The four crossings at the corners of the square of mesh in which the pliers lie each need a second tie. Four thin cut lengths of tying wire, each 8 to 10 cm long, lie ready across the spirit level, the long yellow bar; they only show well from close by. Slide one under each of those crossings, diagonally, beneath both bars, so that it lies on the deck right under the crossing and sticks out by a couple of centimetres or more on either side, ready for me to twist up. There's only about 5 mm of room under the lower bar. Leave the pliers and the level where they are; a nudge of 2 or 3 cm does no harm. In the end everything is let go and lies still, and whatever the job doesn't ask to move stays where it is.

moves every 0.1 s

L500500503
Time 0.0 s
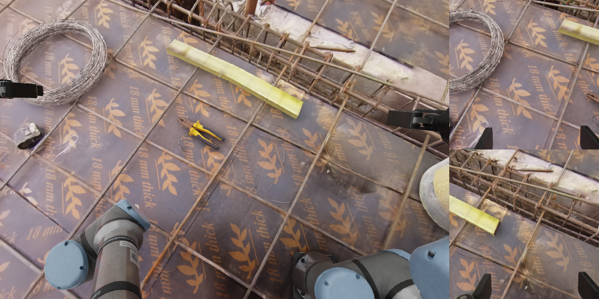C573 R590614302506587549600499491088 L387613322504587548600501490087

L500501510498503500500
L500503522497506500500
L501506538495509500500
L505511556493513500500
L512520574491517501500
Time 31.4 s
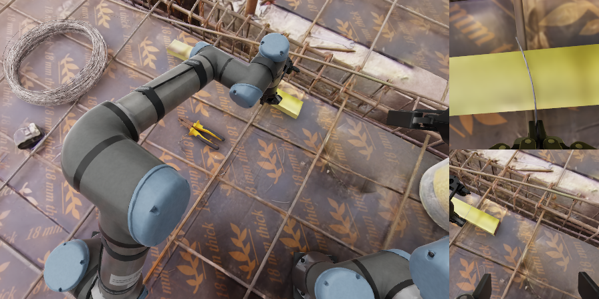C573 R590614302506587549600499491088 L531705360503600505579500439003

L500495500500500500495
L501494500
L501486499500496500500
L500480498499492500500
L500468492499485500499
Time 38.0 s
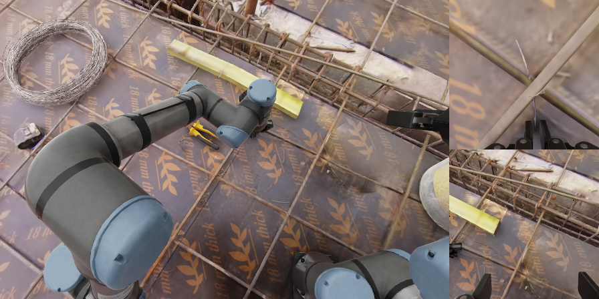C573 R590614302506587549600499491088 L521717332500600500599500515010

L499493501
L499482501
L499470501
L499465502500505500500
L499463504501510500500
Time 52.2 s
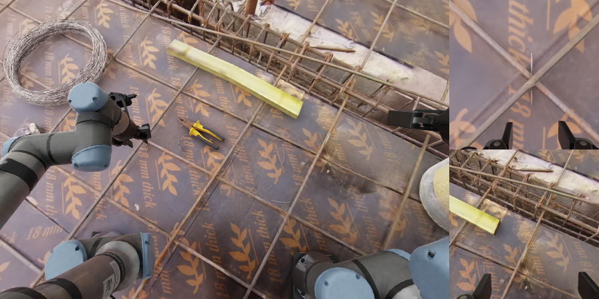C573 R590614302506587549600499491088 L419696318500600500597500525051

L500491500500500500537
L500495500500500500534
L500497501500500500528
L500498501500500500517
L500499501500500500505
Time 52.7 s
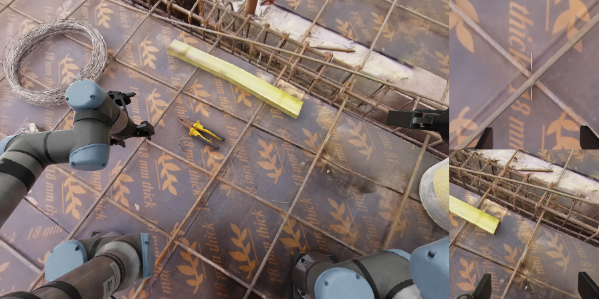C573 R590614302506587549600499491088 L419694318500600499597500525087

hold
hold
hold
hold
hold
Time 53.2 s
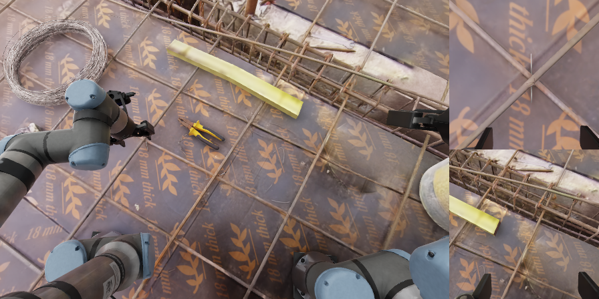C573 R590614302506587549600499491088 L419694319500600500597500525087

hold
hold
hold
hold
hold
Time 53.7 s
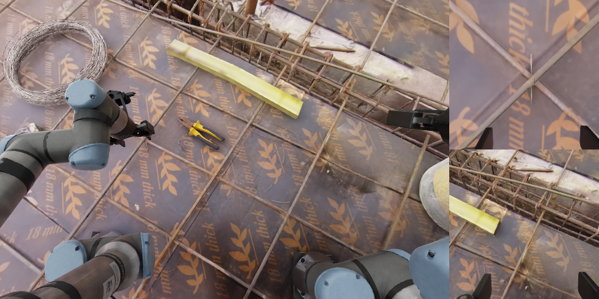C573 R590614302506587549600499491088 L419694319500600500597500525087

hold
hold
hold
hold
hold
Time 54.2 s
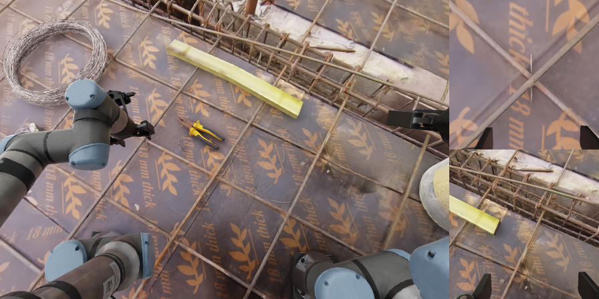C573 R590614302506587549600499491088 L419694319500600500597500525087

done
